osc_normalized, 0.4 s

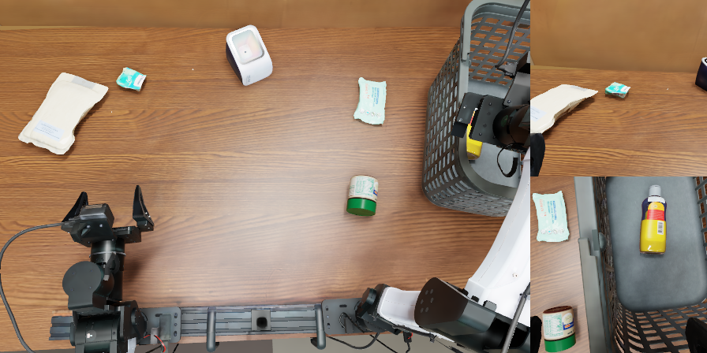R 304 -406 328, 40 -21 -89, -35 -93 6, 90. L 244 259 191, 99 6 -9, 6 -100 3, 98. Camera 50 -2 903, 30 -4 -95, -5 -100 3

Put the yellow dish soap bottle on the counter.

[0.044, -0.264, -0.091, 0.023, -0.012, -0.029, -0.83, 0.000, 0.000, 0.000, 0.000, 0.000, 0.000, -0.99]
